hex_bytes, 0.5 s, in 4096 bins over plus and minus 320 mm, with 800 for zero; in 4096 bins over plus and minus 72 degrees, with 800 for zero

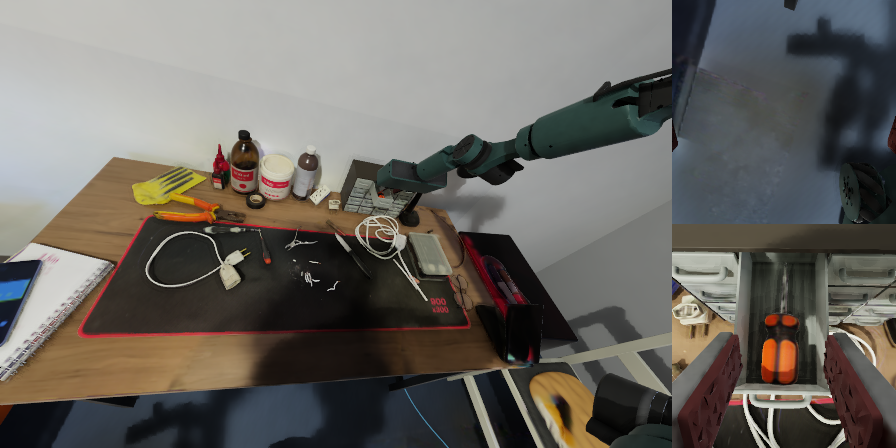R 271 376 527, -5 83 56, 100 0 9, 33. L -397 887 -161, -11 96 27, 92 0 40, 86. Base. Head -28 52. Camera 558, 20 72 67, 96 -27 0

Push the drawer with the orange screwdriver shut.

79D7FE75E8009268018288008008008008008000008008007FE800800
